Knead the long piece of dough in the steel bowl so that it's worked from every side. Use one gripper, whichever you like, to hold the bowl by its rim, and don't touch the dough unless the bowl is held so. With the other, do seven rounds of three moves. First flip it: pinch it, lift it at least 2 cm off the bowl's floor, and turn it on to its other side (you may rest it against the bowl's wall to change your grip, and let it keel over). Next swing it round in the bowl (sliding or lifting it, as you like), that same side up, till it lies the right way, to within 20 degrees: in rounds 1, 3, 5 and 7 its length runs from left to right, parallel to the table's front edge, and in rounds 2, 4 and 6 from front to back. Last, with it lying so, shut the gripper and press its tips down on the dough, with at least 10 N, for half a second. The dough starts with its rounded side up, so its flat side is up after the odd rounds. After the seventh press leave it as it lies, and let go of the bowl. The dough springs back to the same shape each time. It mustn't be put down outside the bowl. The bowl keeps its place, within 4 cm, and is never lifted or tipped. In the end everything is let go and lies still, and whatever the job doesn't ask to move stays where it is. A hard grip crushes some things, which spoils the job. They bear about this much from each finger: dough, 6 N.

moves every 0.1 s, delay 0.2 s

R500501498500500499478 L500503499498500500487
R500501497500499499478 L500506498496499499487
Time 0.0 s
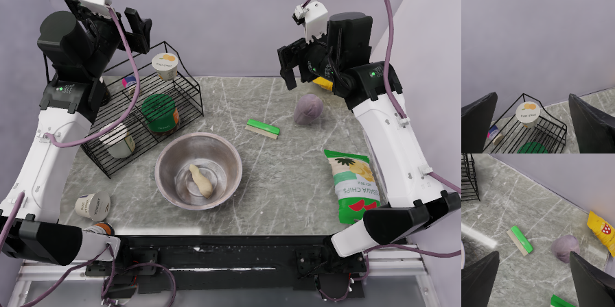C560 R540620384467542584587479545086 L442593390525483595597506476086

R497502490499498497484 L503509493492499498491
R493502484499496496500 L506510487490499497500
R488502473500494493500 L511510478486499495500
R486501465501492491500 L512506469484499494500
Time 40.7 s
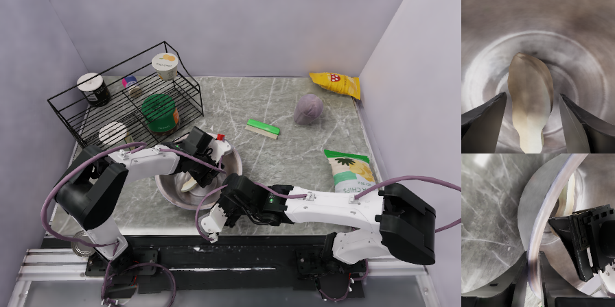C560 R494697322440576523447440560015 L479714350536587532564502423062

L497507496498500498495
L496507496498500498495
L496507496498500498495
L496505496498500499495
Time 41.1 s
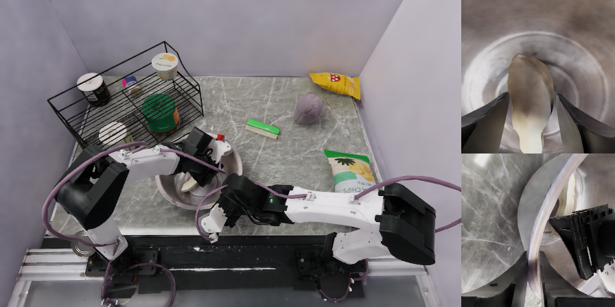C560 R494697322440576523447440560015 L479715351537587532564501423055

L499502498499500499495
L501500500500500499495
L501500500500500499495
L500500499500500500495
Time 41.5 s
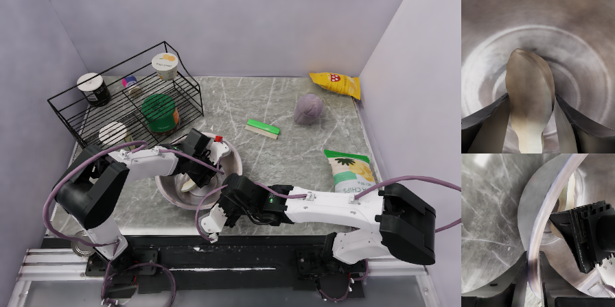C560 R494697322440576523447440560015 L478716350538587531564500423049

L499500499500500500495
L499500499499500500495
L499500499499500500495
L500500499499500500495
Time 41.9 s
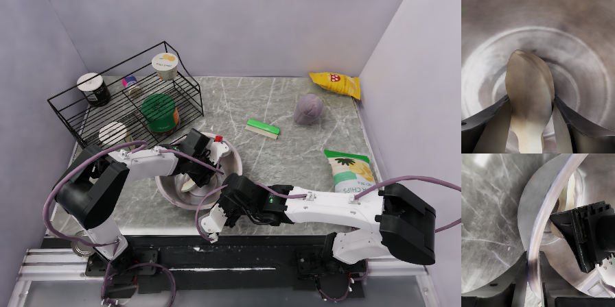C560 R494697322440576523447440560015 L478716350538587531564499423045

L499499498499500501508
L499499497
L499497496499503501500
L499494495499505501500
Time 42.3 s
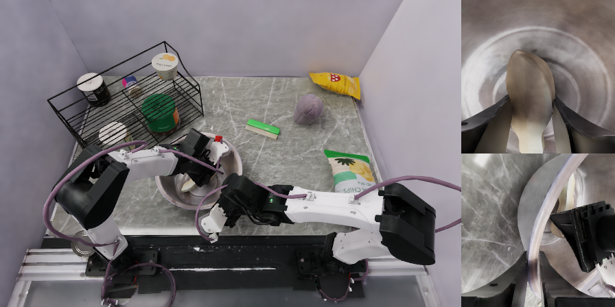C560 R494697322440576523447440560015 L478716350538587531564499423044

L500492494499510501500
L500490493498514501500
L501487492499519501500
L501486491499523501500
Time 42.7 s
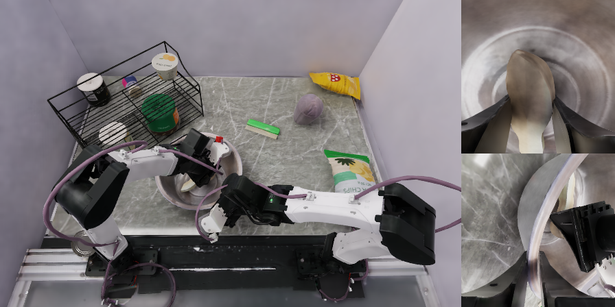C560 R494697322440576523447440560015 L478716349540587529560499420044

L502486490499527500500
L503486490499529499500
L504486493500530498500
L505486496501531498500
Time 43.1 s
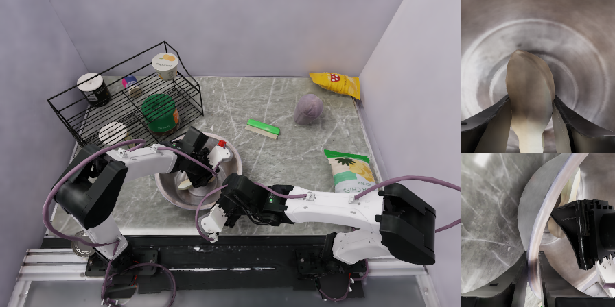C560 R494697322440576523447440560015 L478715346543588518541498409044

L506487499502529497500
L506490499501527498500
L505493498500522498500
L505493498500518499500
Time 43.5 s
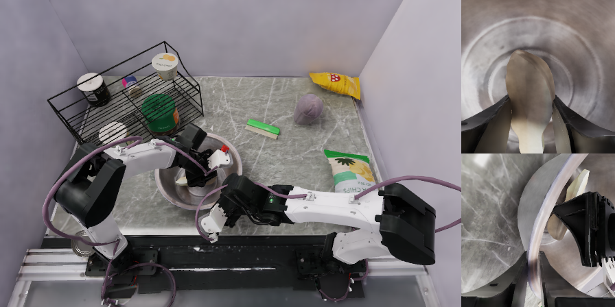C560 R494697322440576523447440560015 L478713346548588507516499401044

L505492500500513498500
L505491501500509498500
L505492502500506498500
L504492502499503498500
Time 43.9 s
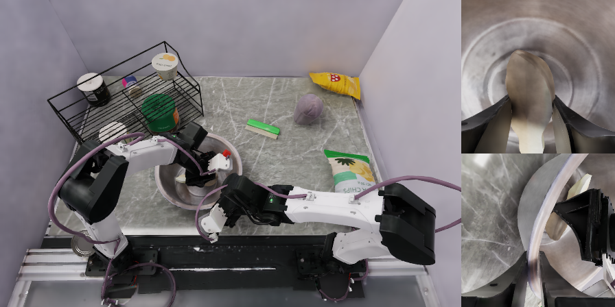C560 R494697322440576523447440560015 L478713345548588500502499400044

L504493502
L504493502
L504494503
L504498503501501499500
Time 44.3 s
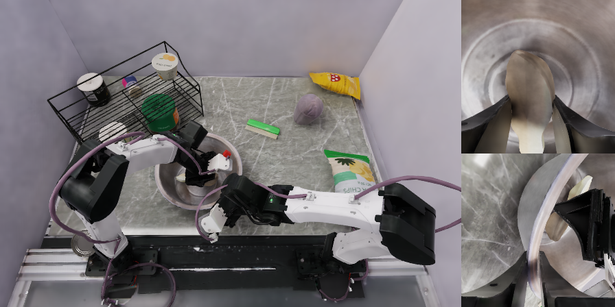C560 R494697322440576523447440560015 L479712346549587499500499400044

L502505501
L501510500
L500512499
L499513499500500500500
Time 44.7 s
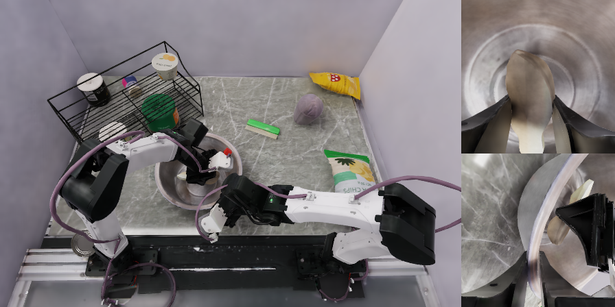C560 R494697322440576523447440560015 L479712346549587498499498400044

L499511498500500500515
L499510497500500500515
L498508497500500500512
L498508497
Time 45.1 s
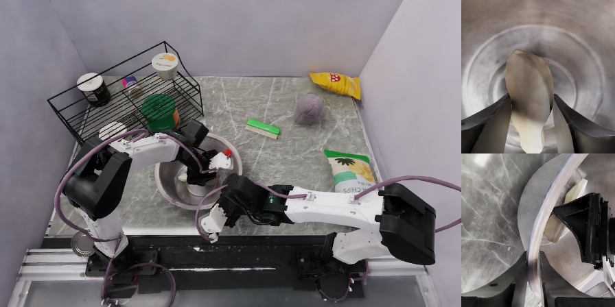C560 R494697322440576523447440560015 L480714347550587498499498400058

L497508496
L496508496
L495506495499499502500
L494503495498498503500
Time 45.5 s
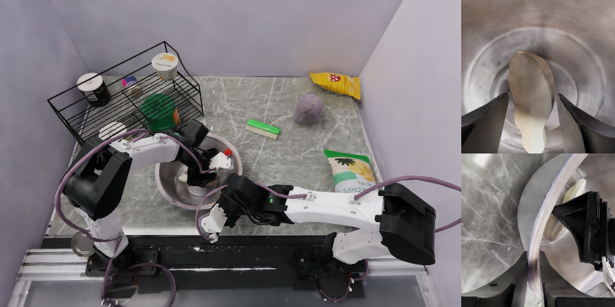C560 R494697322440576523447440560015 L480714346550586498499499400059

L495494497498498504500
L495487497498497505500
L495479497498496507500
L496470500500495507500
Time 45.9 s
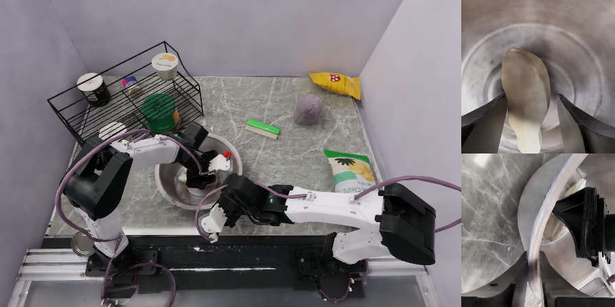C560 R494697322440576523447440560015 L479715345549587496499496400059

L498465502501495507500
L498462502502495506500
L500464501503496504500
L501468501504497503500
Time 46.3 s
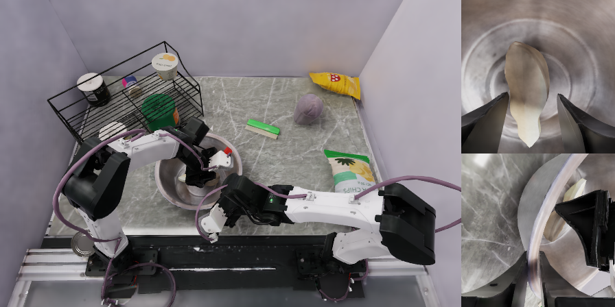C560 R494697322440576523447440560015 L479710346545589496502495400059

L500476499503498503500
L500481499503498503500
L500484500503498503500
L500485500503498502500
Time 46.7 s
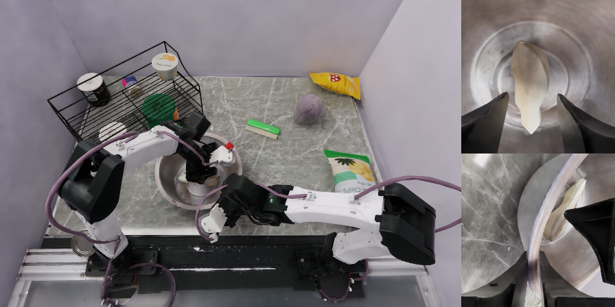C560 R494697322440576523447440560015 L479705346545589497503495400059

L500485501504498502500
L501485502504498501500
L501486502504498501500
L501489502
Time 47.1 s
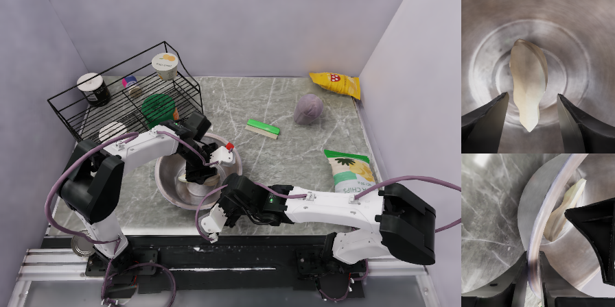C560 R494697322440576523447440560015 L479704346543590498503496400059

L499495501
hold
L499503499
L500502499
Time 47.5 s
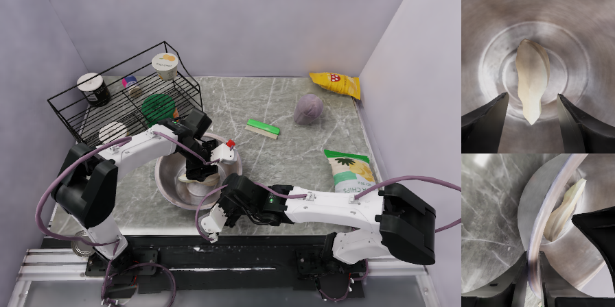C560 R494697322440576523447440560015 L479701346543590501505499400059

L500502500
L500502500
L500502500
L500502500
L500502500
L500502500
L500502500
L500503500499501501460
L500504500499501502460
L500506500499501503460
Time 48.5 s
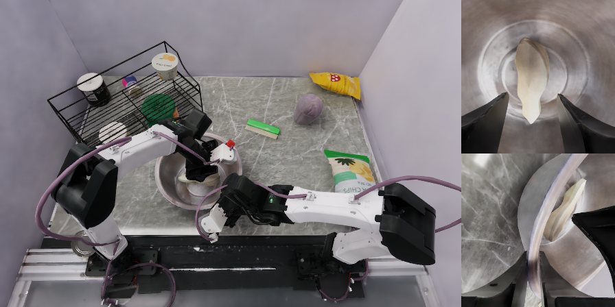C560 R494697322440576523447440560015 L479701346543590501505499400048

L501508501499501505480
L502510501499501506485
L503510501500502507500
L502510500500502507500
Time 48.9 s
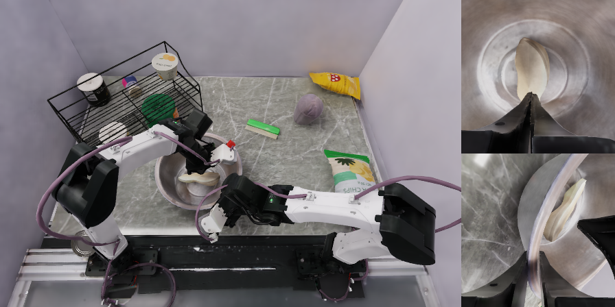C560 R494697322440576523447440560015 L479702347541591501504499400000

L501510501499501507500
L502509501499501506500
L502509502499501506500
L502508501500501504500
